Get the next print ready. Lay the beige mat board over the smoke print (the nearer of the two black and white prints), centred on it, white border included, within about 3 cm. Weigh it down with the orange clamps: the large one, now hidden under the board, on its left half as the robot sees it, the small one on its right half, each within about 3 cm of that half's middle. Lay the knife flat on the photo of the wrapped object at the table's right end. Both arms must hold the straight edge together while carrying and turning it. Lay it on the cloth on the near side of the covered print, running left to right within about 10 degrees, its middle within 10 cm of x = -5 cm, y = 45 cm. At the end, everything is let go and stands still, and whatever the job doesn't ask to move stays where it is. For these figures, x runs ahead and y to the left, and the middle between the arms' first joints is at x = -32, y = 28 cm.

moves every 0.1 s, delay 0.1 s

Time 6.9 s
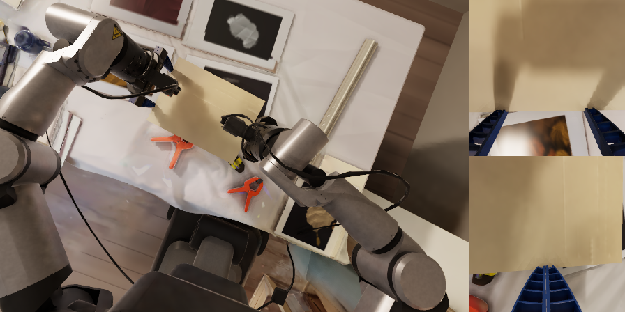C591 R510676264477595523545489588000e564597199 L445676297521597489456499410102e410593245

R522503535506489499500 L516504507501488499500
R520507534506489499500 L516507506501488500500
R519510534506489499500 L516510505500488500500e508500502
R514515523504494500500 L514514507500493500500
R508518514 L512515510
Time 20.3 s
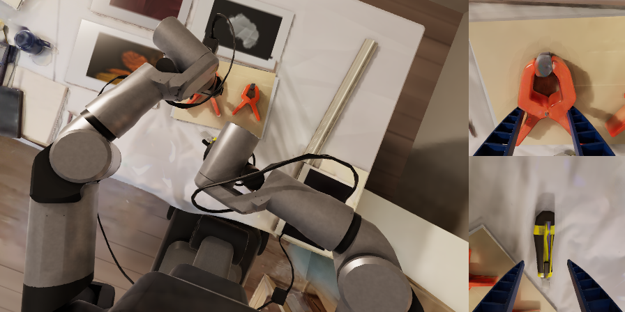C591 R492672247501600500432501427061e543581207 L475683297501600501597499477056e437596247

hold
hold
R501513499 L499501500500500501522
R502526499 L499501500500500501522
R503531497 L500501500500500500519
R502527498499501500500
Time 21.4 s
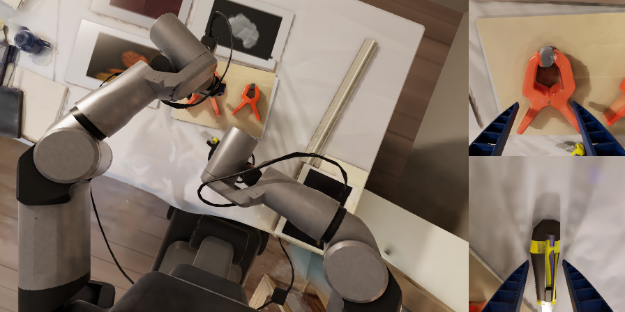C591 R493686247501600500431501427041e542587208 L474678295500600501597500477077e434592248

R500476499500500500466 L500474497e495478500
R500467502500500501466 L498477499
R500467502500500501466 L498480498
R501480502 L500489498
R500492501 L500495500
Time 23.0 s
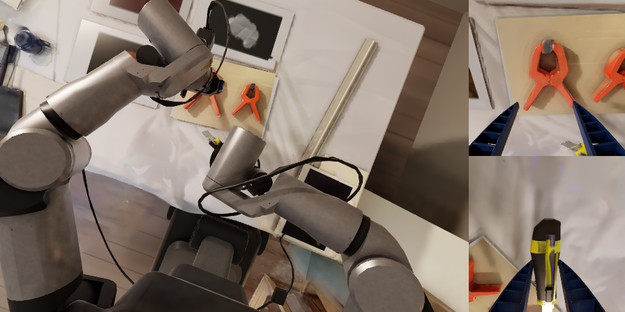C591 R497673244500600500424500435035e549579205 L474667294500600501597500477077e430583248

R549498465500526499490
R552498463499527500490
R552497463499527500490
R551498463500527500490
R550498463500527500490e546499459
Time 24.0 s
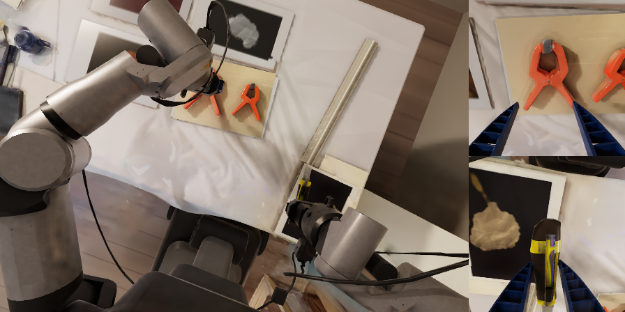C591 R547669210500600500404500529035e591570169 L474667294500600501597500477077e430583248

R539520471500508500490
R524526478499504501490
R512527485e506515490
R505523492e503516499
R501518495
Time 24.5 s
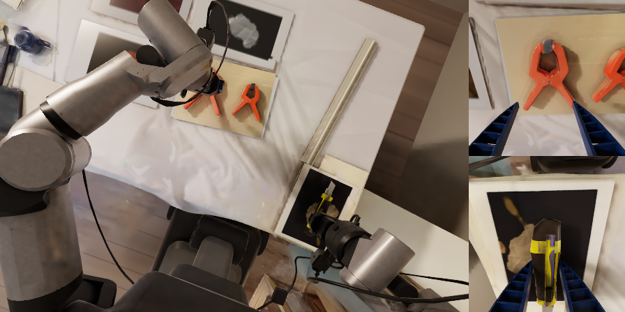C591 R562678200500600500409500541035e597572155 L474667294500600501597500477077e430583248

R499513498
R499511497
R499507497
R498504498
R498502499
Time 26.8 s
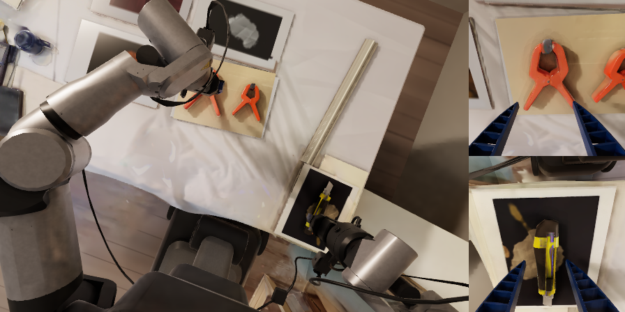C591 R562675199500600498409500541056e597572154 L475667293501600502597499477077e430583248

R510478553507501497500 L547501473510509490494
R510491559508501496500 L550501471512510489494
R509500558507501497500 L551502468512510489493
R509502559508501497500e492517529 L551502467512510489500
R510504559508502496500e491520528 L552502467512511488495
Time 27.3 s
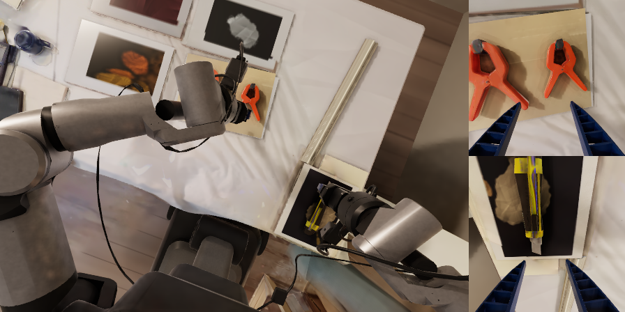C591 R568668225505599509410501543056e594572164 L499667280521596520592487463070e426583247

R508506556507502497500 L553502466511511488500
R508505556507501497500 L557502467511508485500e506615483
R509504557507501497500 L562500466512507482500e516596475
R509504557507502497505 L558502463510507483500e521568473
R509504558507502497505 L554503463510509487500
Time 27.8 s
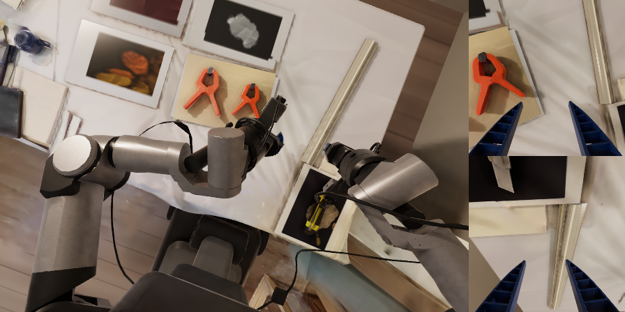C591 R574671253512597521411501545057e587580178 L525667265545583534580480443066e430615242

R509503557507502497500e477522528 L552503464506506492500
R509503557508502497500e473523528 L552504464503504496500e545527474
R506505548506502498500 L546504469e545523472
R505505541505501498500 L539504474
R502501524503501499500 L522503486
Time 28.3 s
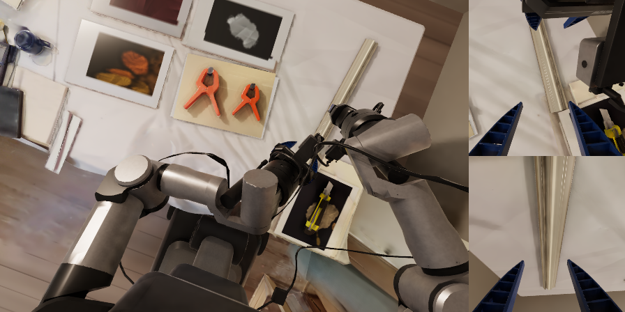C591 R579673279518593532412501547061e576588191 L550668249556574537573477436066e447630231

R499499509 L507501495e508503494
R499498502
R498499501
R498499501
R498499501
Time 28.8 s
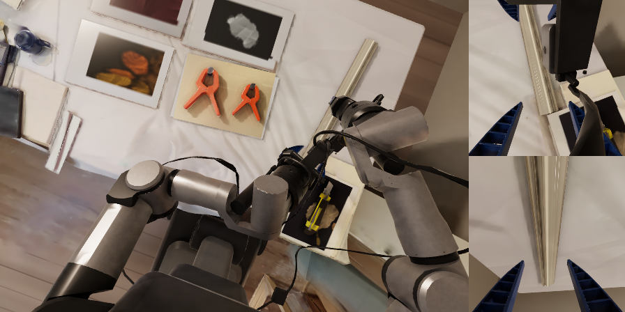C591 R580673283519592533412501548061e572591194 L553668246556574537573477436066e452631228

R498499501
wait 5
R500513500
R499526500499499498500
R500531497498500498494 L506509501
R500526497499500499494 L512518502e509510486
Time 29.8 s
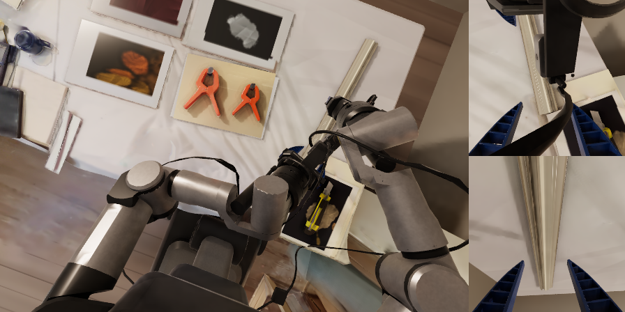C591 R579678284520592533412502547060e571593195 L554669247556574537573477436066e452631227

R502518498 L512523502e510511485
R502515497 L511522501
R502510498 L508518502
R502508498 L506515500
R502506499 L504512501
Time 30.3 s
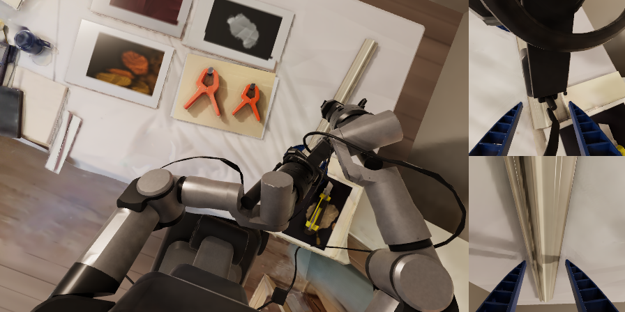C591 R578685284520592533412502548055e568597196 L559678248556574537573477436066e456634222

R502507499 L503510501
R501505499 L502506500
R501503498 L501502499
R502502498
R502502498
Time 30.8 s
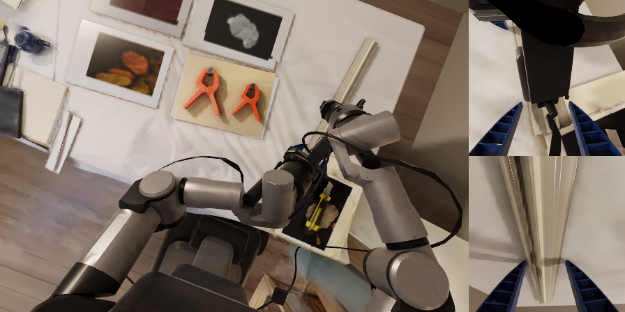C591 R578687284520592533412502547055e568598196 L560681248556574537573477436066e456635222

R503502499
R503502499
R502501499
hold
hold
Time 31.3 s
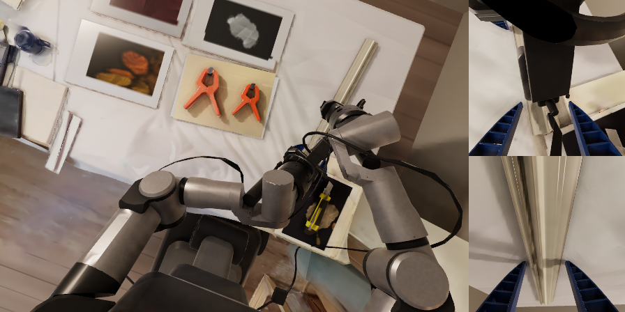C591 R579687284520592533412502547055e568598196 L560681248556574537573477436066e456635222

R500501499500500500481
R500501499500500500481
R502500501499500500485
R503498503499500501489
R502492503495501496489
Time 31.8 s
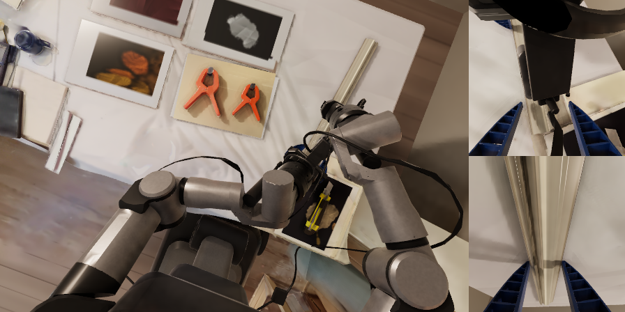C591 R579687284520592533412502547044e566598197 L560681248556574537573477436066e456635222

R500487502491500491489
R496486505491499488490
R496487506492499487490
R497491505495500492490
R497494504500501497490
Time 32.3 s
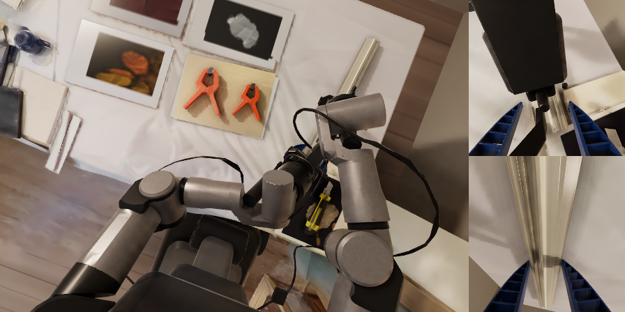C591 R579684284534592519413523544043e548600205 L560681248556574537573477436066e456635222

R502495503
R500496503e504497500
R499496503
R501496503
R501497502
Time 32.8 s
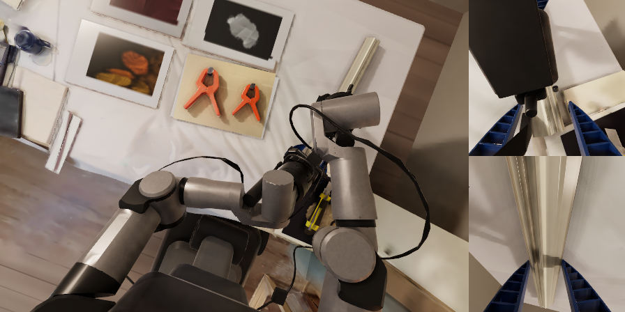C591 R579683284536592518414525545043e543601206 L560681248556574537573477436066e456635222

hold
hold
hold
hold
hold
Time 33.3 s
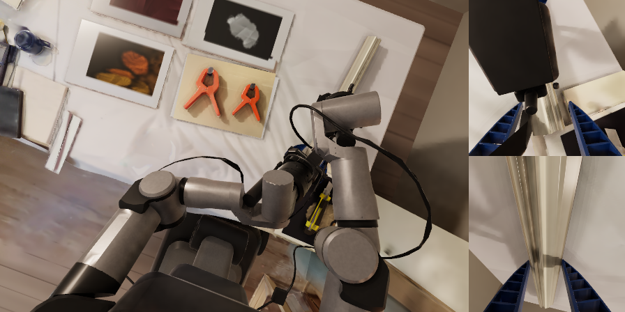C591 R579682284536591519414525545043e544600206 L560681248556574537573477436066e456635222

hold
L500500500500499500473
L500500500500499500473
Re494501501 L499501500500500500484
Re494501501 L500501499499500500493
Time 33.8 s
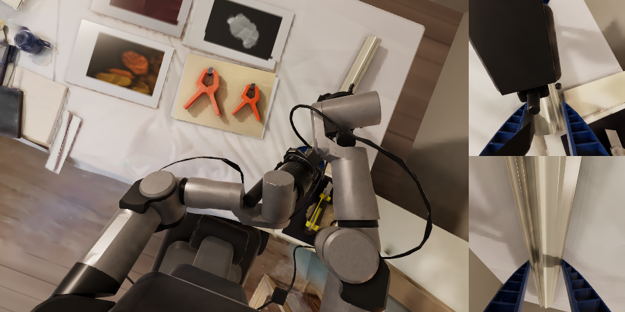C591 R579682284536591519414525545043e544600206 L560681248556574537573477436047e456635221

Re494501501 L500501500500500500493
Re494501501 L500500500500500500493
R499500501500500501514e492502501 L500500500500500500460
R500502500500500501512e491503501
R500506499500501500508e491505500
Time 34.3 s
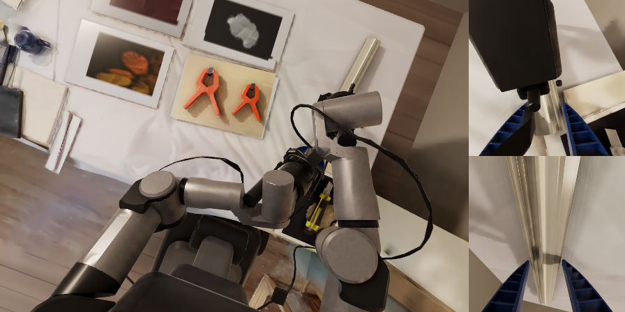C591 R579682285536591519414524545050e544600206 L560682248556574537573477436047e456635221

R500510497e492507500
R500509495
R501506496
R501504497498500500482
R500504497498500500482
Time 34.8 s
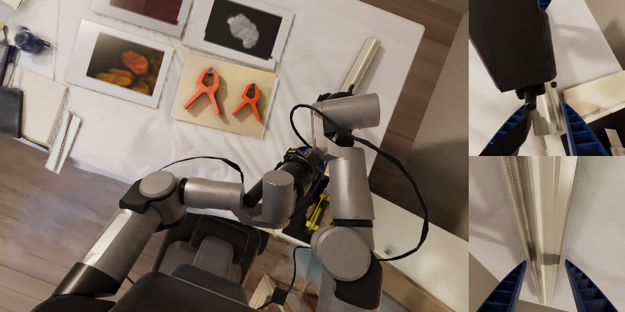C591 R580683285536591520414524545051e542601206 L560682248556574537573477436047e456635221

R499504497498500501490
R498504497498500501494
R499504498499500501494
R499504498499500501494
R499504498499500501504
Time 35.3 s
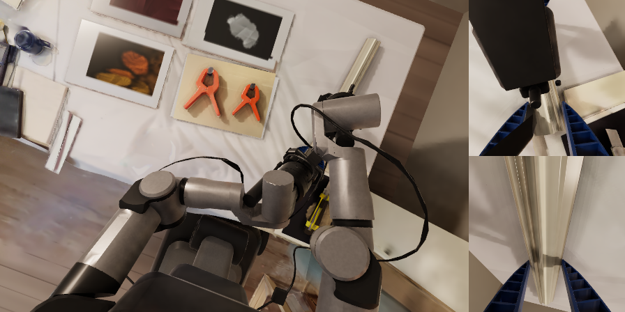C591 R580683285536591520414525545043e541601206 L560682248556574537573477436047e456635221

R499504498499500500490
R499504498499500500504
R499504498
R499504498
R499504498
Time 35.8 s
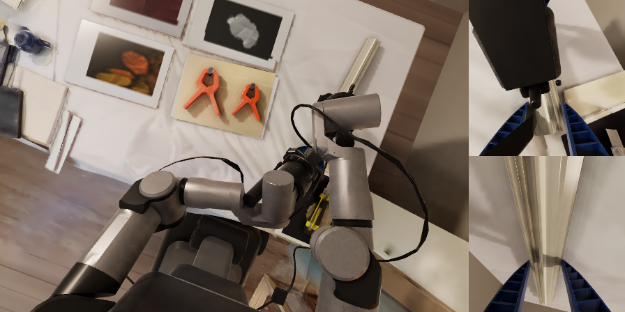C591 R580683285536591520414525545043e541601206 L560682248556574537573477436047e456635221

R499504498
R499504498
R499502498
R499500498
R499501498499500500514
R499501498499500500513
R499500499500500500509
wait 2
